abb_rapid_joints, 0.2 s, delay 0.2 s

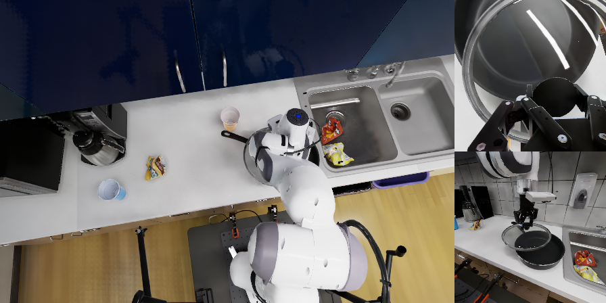R joints -20 -1 0 -144 0 141 -84, 425 -154 149, -3 1 -100, -88 47 3, 59. Camera 133 115 1221, 30 -6 -95, -18 -98 0
MoveAbsJ [-20.0,-1.2,-0.1,-144.2,0.5,141.3,-84.4], vmax, fine, tool0;
g_MoveTo 58.9;

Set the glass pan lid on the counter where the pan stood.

MoveAbsJ [-16.0,-6.5,3.9,-150.2,1.3,143.6,-76.5], vmax, fine, tool0;
g_MoveTo 18.4;
